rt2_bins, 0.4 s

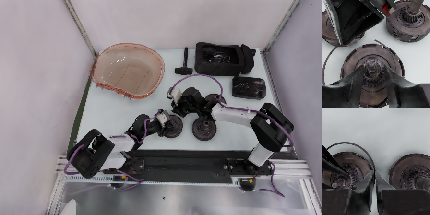R 276 54 91, 36 72 -59, 89 -45 -1, 4. L 208 74 70, 47 -83 -31, -87 -50 0, 35. Camera -156 64 950, 46 6 -88, 2 -100 -6

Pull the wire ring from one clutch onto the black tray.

0 128 128 128 128 128 128 255 123 137 149 134 131 129 147
